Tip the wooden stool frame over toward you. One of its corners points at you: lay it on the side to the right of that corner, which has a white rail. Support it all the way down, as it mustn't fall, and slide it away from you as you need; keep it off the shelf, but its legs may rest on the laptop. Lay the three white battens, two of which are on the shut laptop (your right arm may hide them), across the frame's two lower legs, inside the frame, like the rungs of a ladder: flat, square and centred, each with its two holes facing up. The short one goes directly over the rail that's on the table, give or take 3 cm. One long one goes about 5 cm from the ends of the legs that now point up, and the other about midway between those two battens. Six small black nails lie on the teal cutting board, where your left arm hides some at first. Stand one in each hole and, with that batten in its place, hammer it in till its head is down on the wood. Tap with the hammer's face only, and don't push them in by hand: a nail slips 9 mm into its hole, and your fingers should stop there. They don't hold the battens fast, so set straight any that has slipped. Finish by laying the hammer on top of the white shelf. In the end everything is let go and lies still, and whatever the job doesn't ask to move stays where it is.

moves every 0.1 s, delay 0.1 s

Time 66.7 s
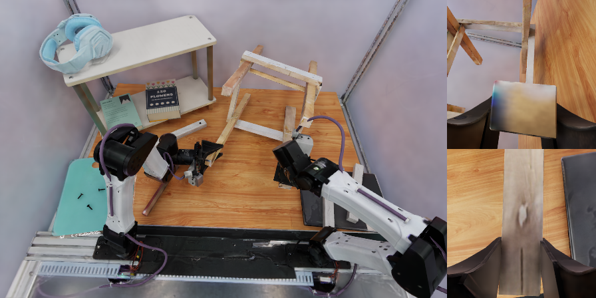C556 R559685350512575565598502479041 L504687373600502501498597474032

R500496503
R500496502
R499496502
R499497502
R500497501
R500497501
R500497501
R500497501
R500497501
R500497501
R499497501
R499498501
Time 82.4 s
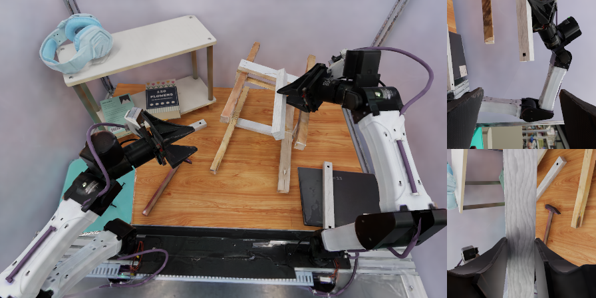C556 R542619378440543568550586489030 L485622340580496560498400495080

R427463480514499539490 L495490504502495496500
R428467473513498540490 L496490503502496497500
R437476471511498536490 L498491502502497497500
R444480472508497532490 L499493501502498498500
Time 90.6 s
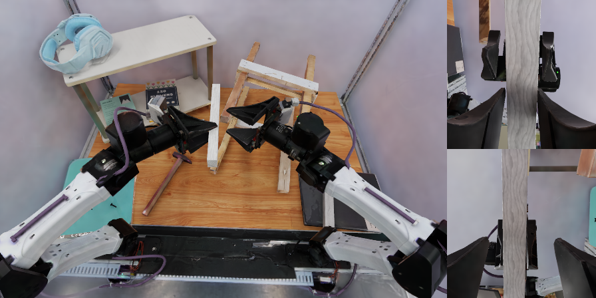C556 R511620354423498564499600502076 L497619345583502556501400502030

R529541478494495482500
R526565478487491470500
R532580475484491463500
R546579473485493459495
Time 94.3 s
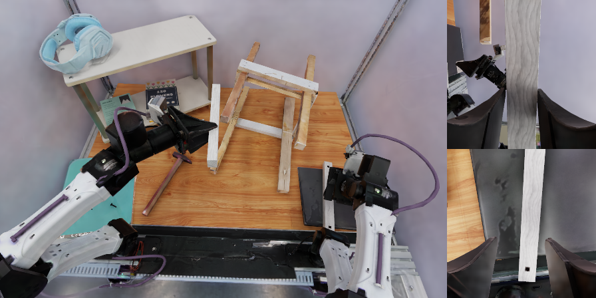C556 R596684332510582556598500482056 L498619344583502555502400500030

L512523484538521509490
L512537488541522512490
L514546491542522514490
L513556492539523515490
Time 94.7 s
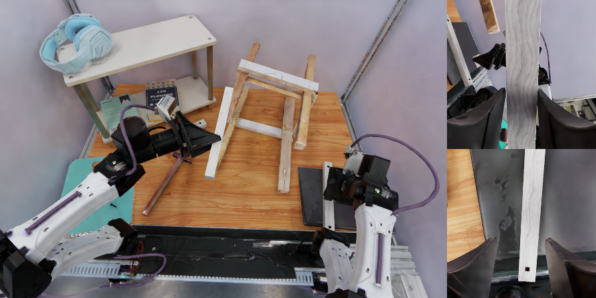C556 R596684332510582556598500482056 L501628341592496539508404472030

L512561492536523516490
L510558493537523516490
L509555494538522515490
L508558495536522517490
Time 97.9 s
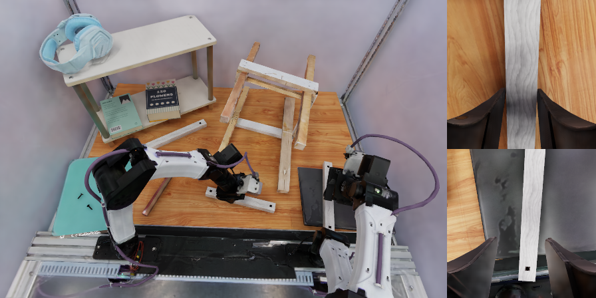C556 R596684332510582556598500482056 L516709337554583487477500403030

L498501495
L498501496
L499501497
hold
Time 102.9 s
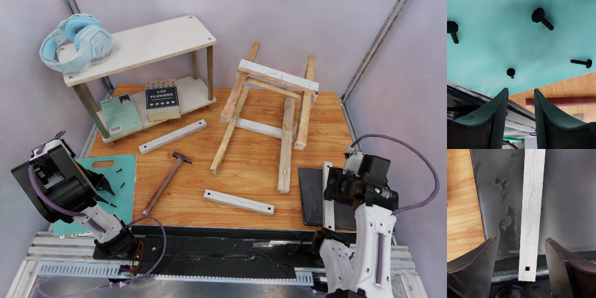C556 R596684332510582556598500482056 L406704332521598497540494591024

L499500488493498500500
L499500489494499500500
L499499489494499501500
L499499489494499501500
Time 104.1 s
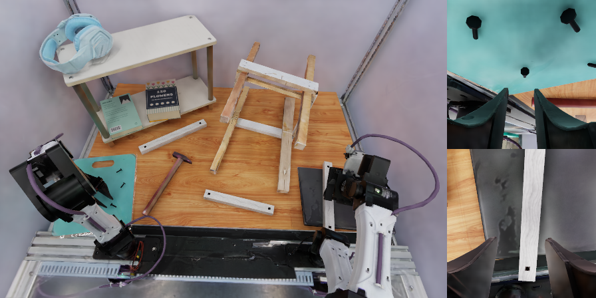C556 R596684332510582556598500482056 L406705329521597491538500593024

L501505502
L501510502
L501514502
L501515503
L500512504
L499511505
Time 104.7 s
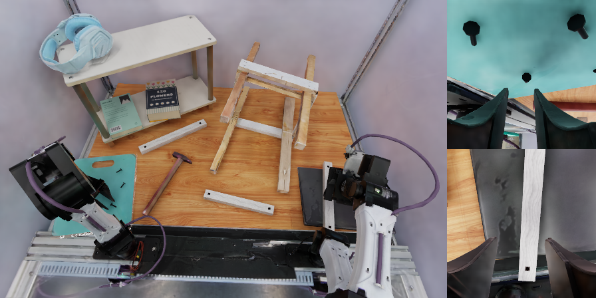C556 R596684332510582556598500482056 L407707328522597490538501593024

L498511505
L499512505
L499513505
L499510505
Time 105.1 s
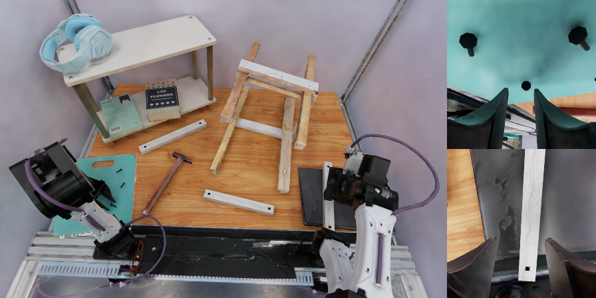C556 R596684332510582556598500482056 L406710328522597491538501593024

L499507504
L499504504
L499503504
L500503504
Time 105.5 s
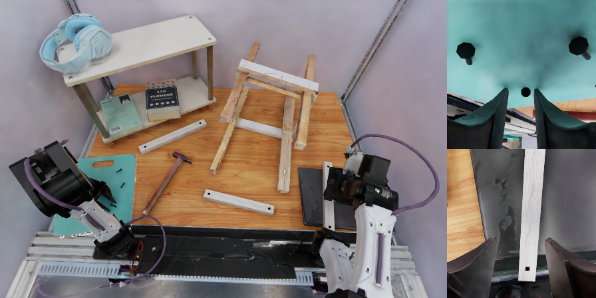C556 R596684332510582556598500482056 L406711328521597491538501593024

L500503504
L500503503
L500502502
hold
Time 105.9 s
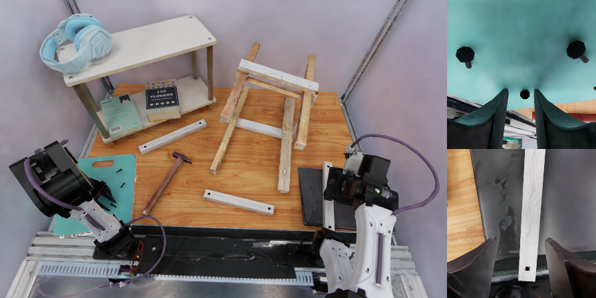C556 R596684332510582556598500482056 L406712329521597492538500593024

hold
L500501501500499501476
L500501500500499500476
L500500500500500500486
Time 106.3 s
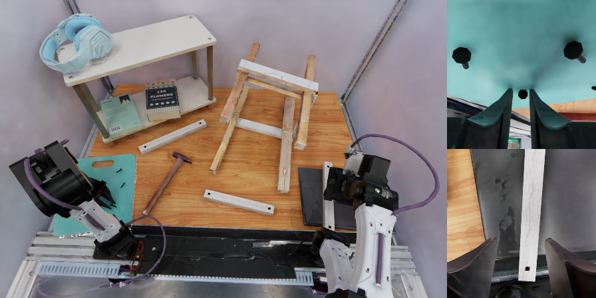C556 R596684332510582556598500482056 L406712329521597492537499593011

L500500499499500500493
L500500499499500500493
L500500499499500500493
L498496501502500503493
L496492503504500505493
L499482500502500503493
L503472497500500501493
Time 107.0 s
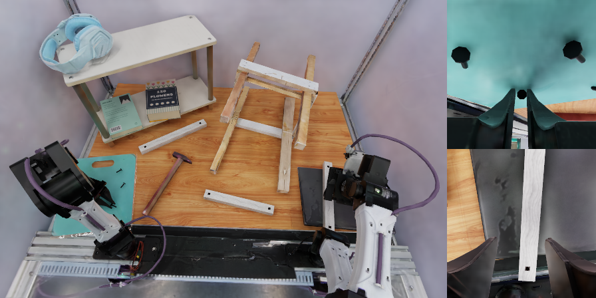C556 R596684332510582556598500482056 L406712329520598493537499593008

L509464512504502505493
L514458530509504510493
L522456556518512520493
L527457573524517526493
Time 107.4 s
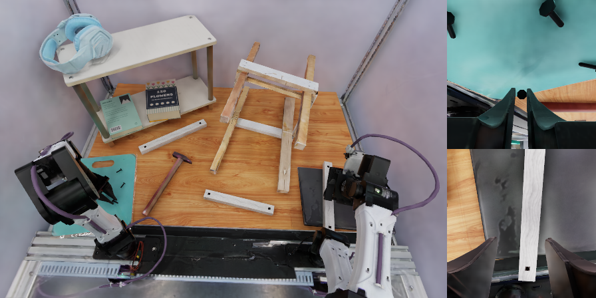C556 R596684332510582556598500482056 L410705333515599495542498591008

L539461573528521525493
L545464570530522522493
L552467560531524518493
L557467554532527515493
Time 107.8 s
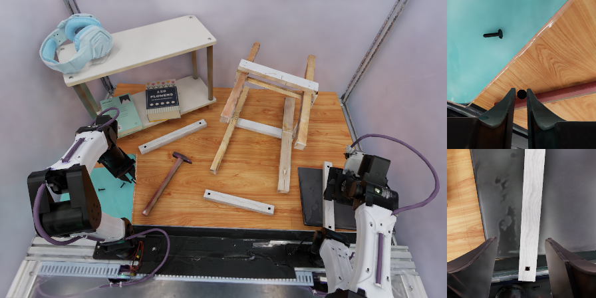C556 R596684332510582556598500482056 L426698350496599514569493572008

L564468548533528512493
L569469543534528509492
L574473535533530507493
L576476528532532505493
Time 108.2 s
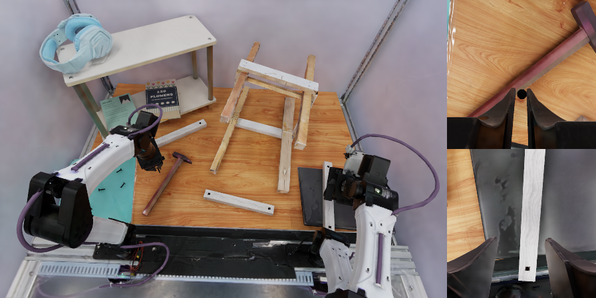C556 R596684332510582556598500482056 L449693359496592540591487540008

L578478520530533503493
L579478516530534502493
L581478510530535499493
L582481504529536498492
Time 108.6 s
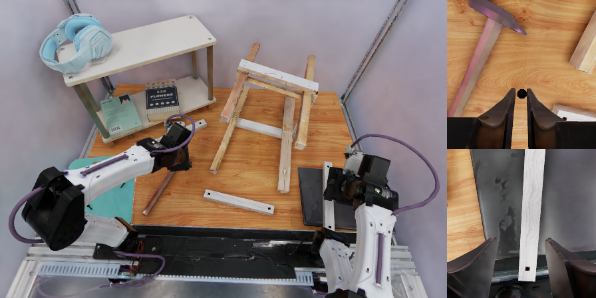C556 R596684332510582556598500482056 L474691360512581558599484501008

L580481496528537496493
L580479492528537494493
L579477484527538490493
L581476477526540488493
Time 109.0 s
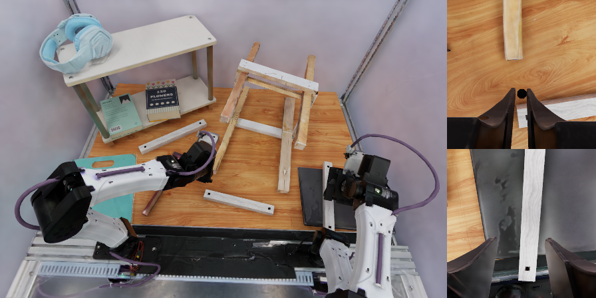C556 R596684332510582556598500482056 L497692354537569563591487460008

L579476468524541486493
L579475462524542484493
L575477457522542484493
L572479453520541484493
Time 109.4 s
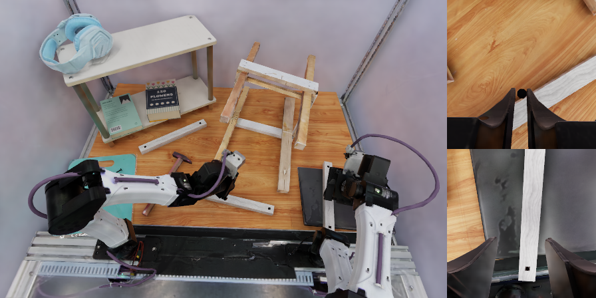C556 R596684332510582556598500482056 L516694342564557552567491427008

L564480458518536485493
L557481463516532486493
L542484475512522488493
L532485485508515490493
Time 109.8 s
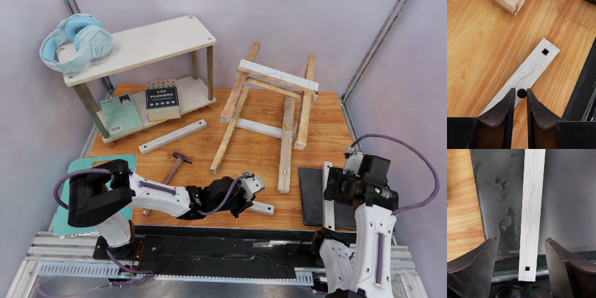C556 R596684332510582556598500482056 L531697328581549533539497408008

L524480494506509491493
L520476499505506490493
L518472501505504490493
L518472501505504490493
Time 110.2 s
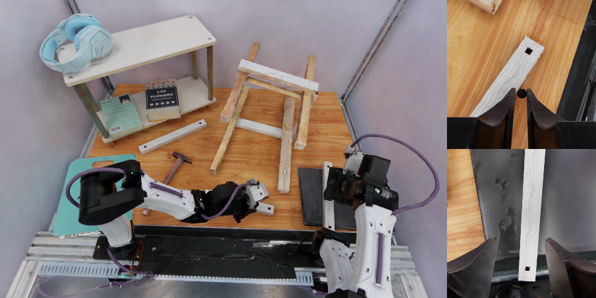C556 R596684332510582556598500482056 L534700325583549528533498406008

L517473501505504491492
L517473501505504491492
L516474502505503491492
L513478502504502492492
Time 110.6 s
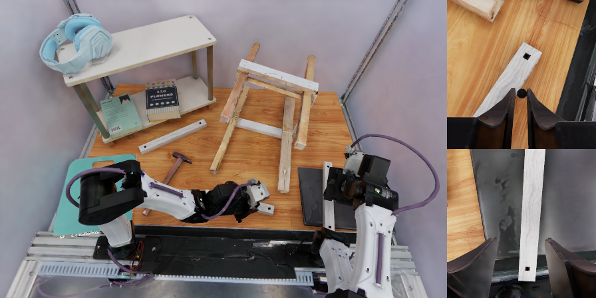C556 R596684332510582556598500482056 L536698325585546527531499405008

L508485501502501495492
L503493500
L501497500
hold
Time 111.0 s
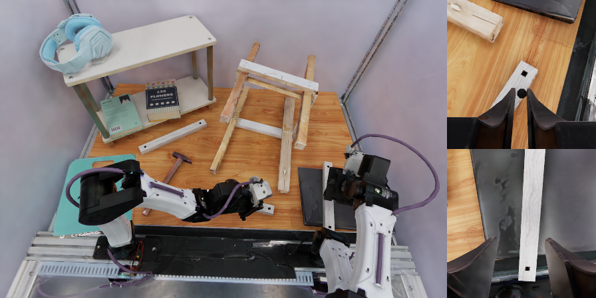C556 R596684332510582556598500482056 L539693326588540527529500404008

hold
hold
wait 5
L510501502
L519501505499499499492
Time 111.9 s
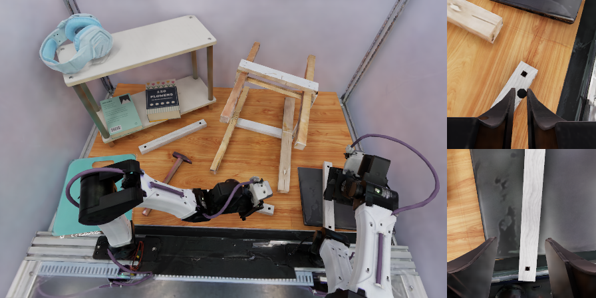C556 R596684332510582556598500482056 L539693326588540527529500404008

L520502505
L518514505
L513521504498499502492
L514520504
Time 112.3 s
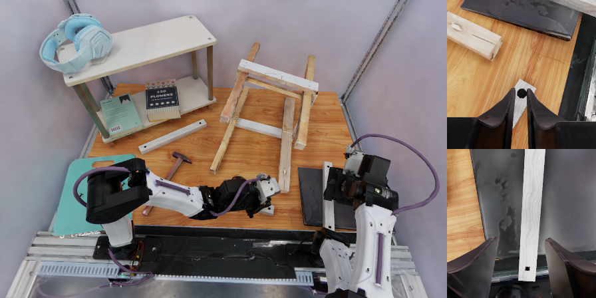C556 R596684332510582556598500482056 L545691327589538527529500404008

L512515504
L508513503
L505513502
L503516501
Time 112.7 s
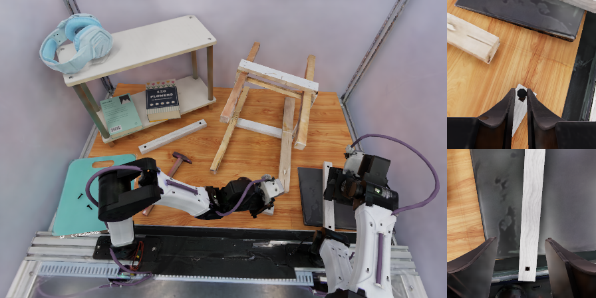C556 R596684332510582556598500482056 L548694328588539526529500404008

L502518501
L501520501
L500519500
L499517500
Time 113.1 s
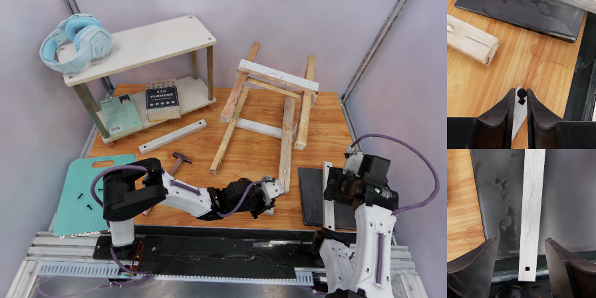C556 R596684332510582556598500482056 L548695328589538526529500404008

L498515500
L498515500
L497516500
L496515499
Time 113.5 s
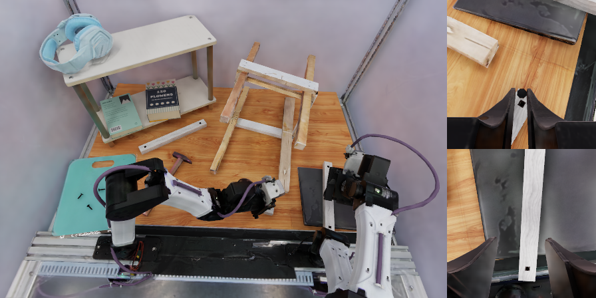C556 R596684332510582556598500482056 L549696328589537527529499404008

L496512499
L496507499
L497504500
L498502500
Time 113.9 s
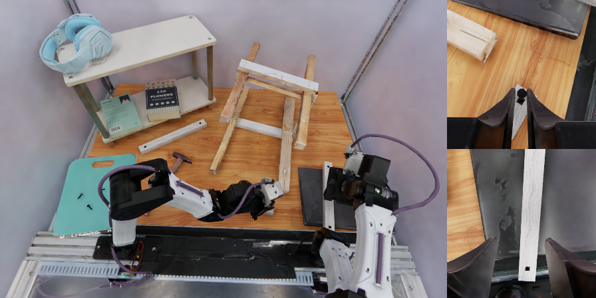C556 R596684332510582556598500482056 L549699328589538526529498404008

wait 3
L499504500
L498507500499500501492
L498507500
L499508500499500502492
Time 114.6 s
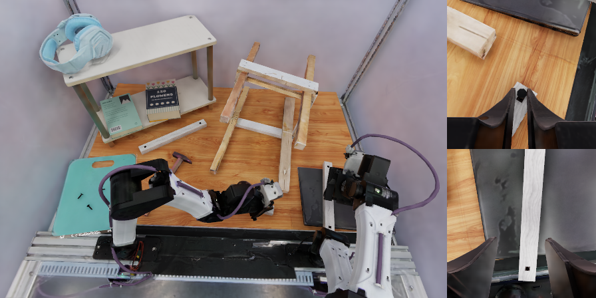C556 R596684332510582556598500482056 L548700327588539526529498404008

L499508501
L499506501
L499505501
L499504501
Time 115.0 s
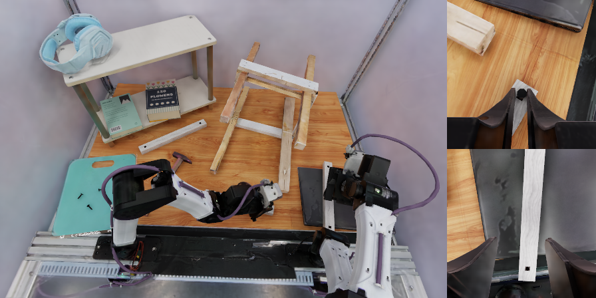C556 R596684332510582556598500482056 L548701327588540526530498404008

L499504501
L499504501
L499504501
L499504501
L499504501
L499503501
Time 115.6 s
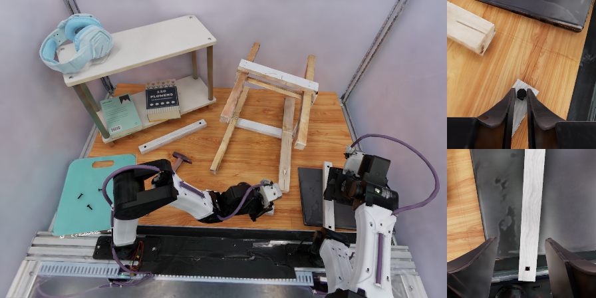C556 R596684332510582556598500482056 L548702328588540526530498405009

L499501501
hold
hold
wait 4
L500498499
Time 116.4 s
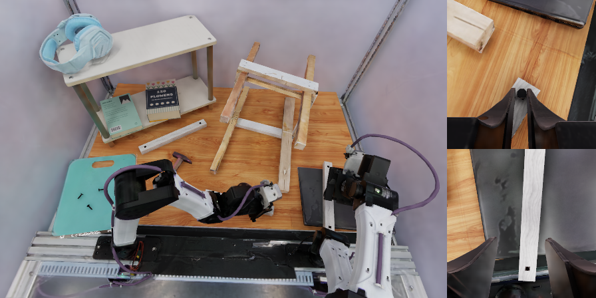C556 R596684332510582556598500482056 L548703327587541526530498405009

L500498499
L501498499
L500497500
L500497500500500500516
L500497500500500500516
L501497500500500500514
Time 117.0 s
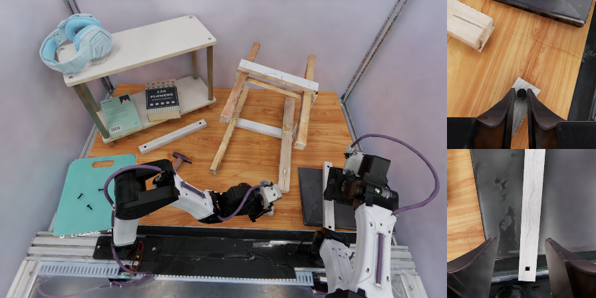C556 R596684332510582556598500482056 L547704327587542526530498404016

L502496501
L501496501
L501496501
L502496501
L496493499500500502500
L490491498499499505500
L483476507498493501500
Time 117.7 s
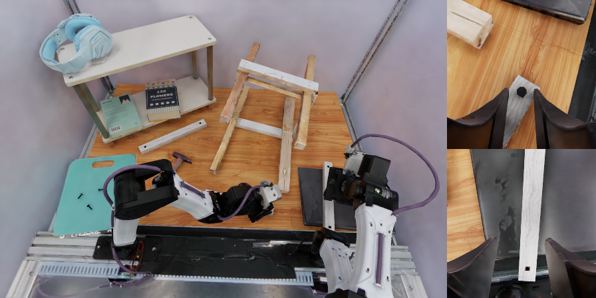C556 R596684332510582556598500482056 L547704327586543526529498404023

L479463518498487495500
L461469538495476492500
L442486556492466492500
L429503567490461494500
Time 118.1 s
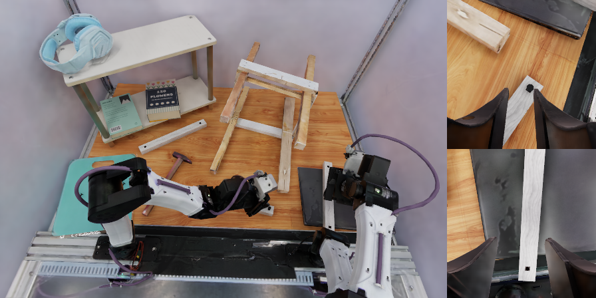C556 R596684332510582556598500482056 L540692331586539534539493408023

L427508569490460495500
L427507562491461495500
L426506556490461496500
L422508547489462496500
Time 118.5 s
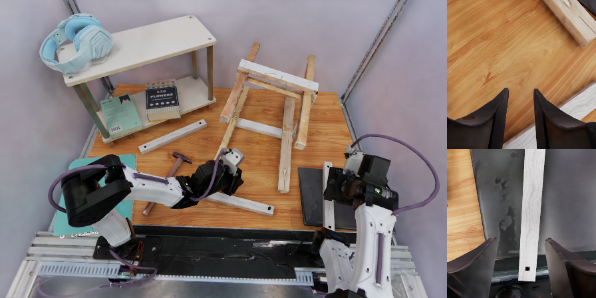C556 R596684332510582556598500482056 L518693352568541561571483431023

L420512541487462497500
L418515531485462497500
L418516524484462497500
L419518514482463496500
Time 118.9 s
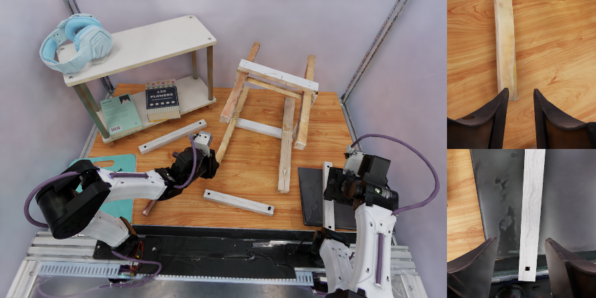C556 R596684332510582556598500482056 L495692366545545577589473464023

L419519508480464496500
L417521501479464496500
L415521496478463497500
L418519491478464495500
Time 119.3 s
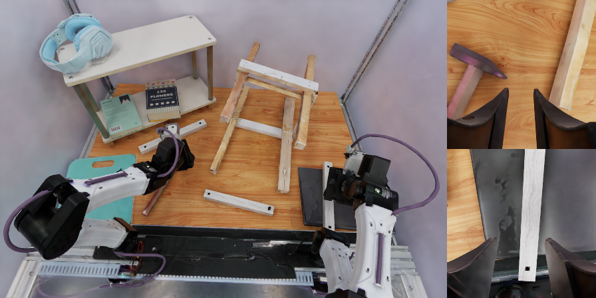C556 R596684332510582556598500482056 L471693371519555581593463503023

L423516489478465494500
L428511488478465492500
L435507488479466490500
L439506485480467488500
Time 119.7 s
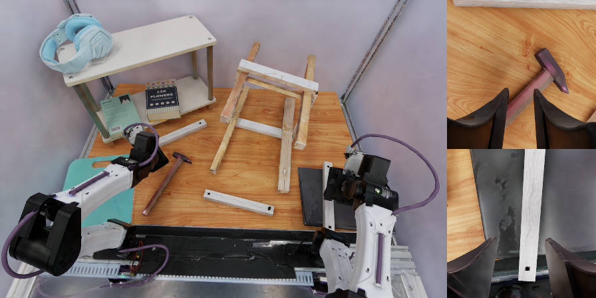C556 R596684332510582556598500482056 L445695369493570571581462545023

L442508481480467487500
L446511476479468487500
L450512474478468486500
L455515470477469485500
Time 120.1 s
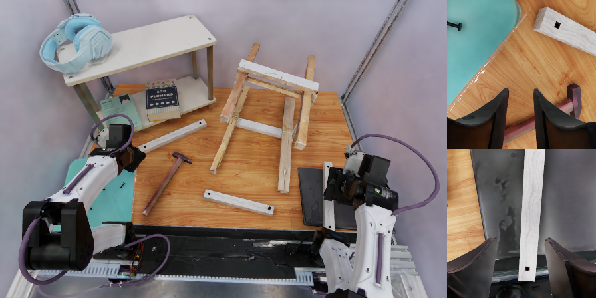C556 R596684332510582556598500482056 L425695365479581554553463576023

L458517467477469484500
L462518462478469483500
L465518459478469482500
L465518457478470482500
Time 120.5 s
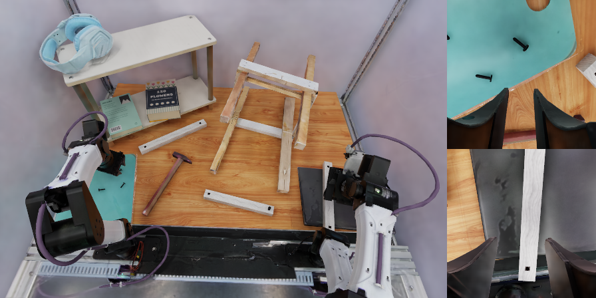C556 R596684332510582556598500482056 L410698357476592531519473595023

L464518457478470483500
L467516461480474485500
L472515465482478486500
L479512476487484490500
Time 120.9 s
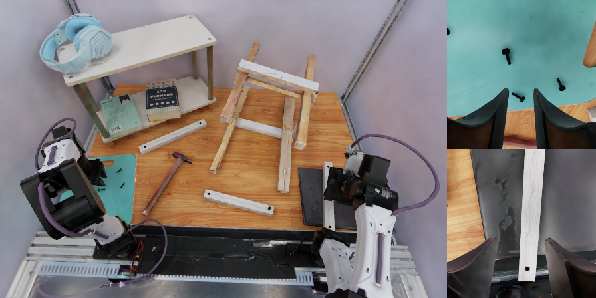C556 R596684332510582556598500482056 L396701346484598508484490598023

L482510485491489492500
L491507491494494495500
L497506494495497496500
L501505495495499496500
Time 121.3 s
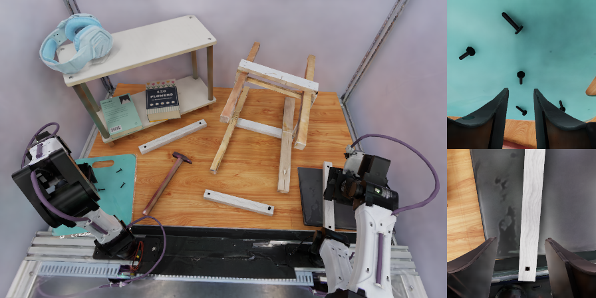C556 R596684332510582556598500482056 L390703342488599500472496596023

L502505496495500496500
L502505496495500496500
L502505496496500497500
L503505495496500497500
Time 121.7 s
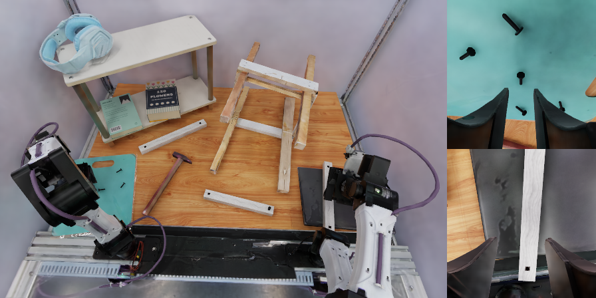C556 R596684332510582556598500482056 L390703342490599499472498596023

L502503496497500498500
L501502497
hold
hold
